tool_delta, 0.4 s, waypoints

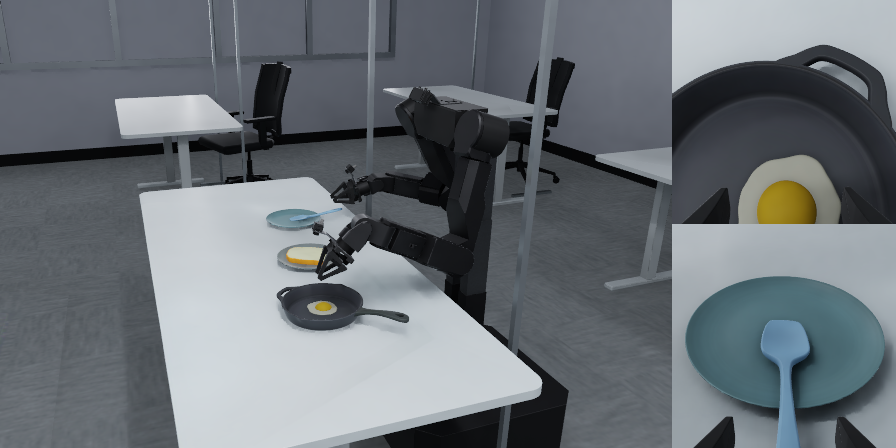R -4 710 2237, -93 30 -22, -24 -4 97, 44. L -41 692 1509, -66 72 -19, -14 14 98, 49. Camera 796, 0 34 94, 100 0 0

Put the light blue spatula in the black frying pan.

R499500501500500499501 L470385518493496449501
